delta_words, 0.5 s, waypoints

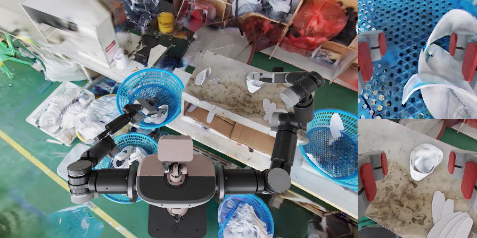R 455 831 709, 0 74 67, 100 0 0, 106. L -159 1360 851, 38 76 53, 71 13 -69, 106. Camera 1028, 0 88 47, 100 0 0

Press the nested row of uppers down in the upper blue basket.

R right 0 tipaway 0 close 1 L left 2 up 1 near 2 cw 2 close 1
